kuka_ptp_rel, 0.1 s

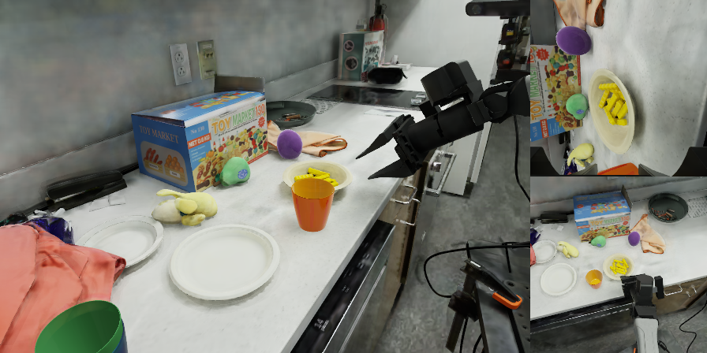R joints -29 90 65 -11 -11 77, 427 -156 89, 78 -22 -59, -59 8 -81, 44. Camera 369 464 373, 37 -81 -45, -92 -39 -4

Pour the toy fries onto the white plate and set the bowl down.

PTP_REL {A1 0.02, A2 -0.08, A3 0.00, A4 -0.07, A5 0.05, A6 0.07}
GRIP(45.2)
